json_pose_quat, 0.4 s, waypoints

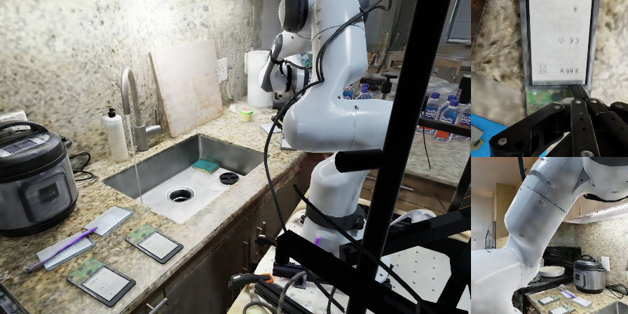R 319 -563 23, 0 1 -100, 94 34 0, 0. Camera -89 639 577, 42 -78 -47, -88 -48 0
{"arm": {"position": [0.319, -0.563, 0.023], "rotation": [0.004, -0.575, -0.818, -0.003], "gripper": 0.000}}

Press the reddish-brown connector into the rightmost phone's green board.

{"arm": {"position": [0.319, -0.562, 0.016], "rotation": [0.004, -0.575, -0.818, -0.001]}}
